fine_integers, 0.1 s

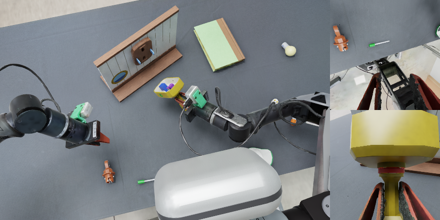R 418 -52 175, 73 57 -38, 60 -80 -6, 14. L 312 215 290, -24 -44 -87, -5 -89 46, 29. Camera 164 69 1029, 26 -7 -96, -25 -97 0
41805,-5159,17482,-22172,-6881,-14555,1385,31187,21453,28960,26514,-1493,-3079,2924

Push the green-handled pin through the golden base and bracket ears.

43569,-5897,16523,-24105,-6754,-12619,0,27439,22485,26629,26473,-4556,-1973,2976
